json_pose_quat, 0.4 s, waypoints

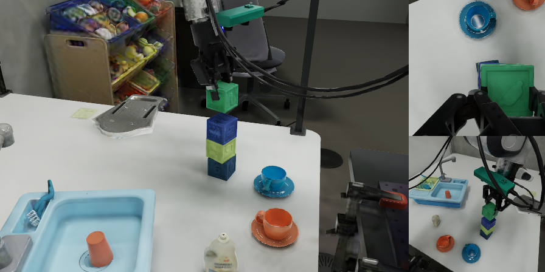R 502 -293 223, -25 13 -96, 40 92 2, 46. Camera 340 492 569, 22 -84 -50, -97 -25 0
{"arm": {"position": [0.502, -0.293, 0.223], "rotation": [0.139, -0.200, -0.969, -0.037], "gripper": 0.046}}

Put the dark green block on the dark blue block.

{"arm": {"position": [0.501, -0.292, 0.203], "rotation": [0.131, -0.217, -0.967, -0.033], "gripper": 0.005}}
